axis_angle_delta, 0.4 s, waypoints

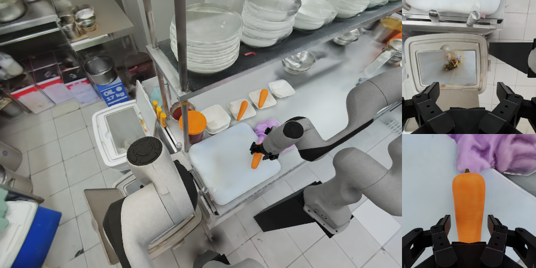R 326 -179 63, 17 -1 -99, -82 -55 -14, 56. L 332 309 296, -1 0 -100, -100 -2 1, 85. Camera 149 305 946, 43 -28 -86, -52 -85 2

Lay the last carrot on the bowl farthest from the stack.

right position: 0.2 0.1 0.0; rotation: 0.05 -0.82 -0.57 0.3; gripper: 5.3
